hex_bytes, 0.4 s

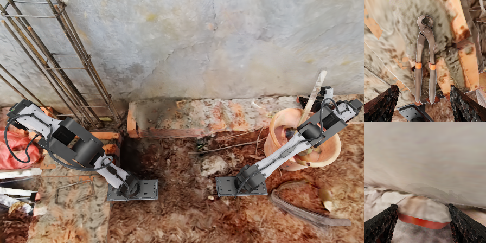R 617 907 603, -42 38 82, 90 25 35, 66. L -471 830 327, 7 100 -3, 44 0 90, 66. Camera 948, 0 89 46, 100 0 0

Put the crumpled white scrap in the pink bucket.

8567EE7348108157E55738008008008008008004C1
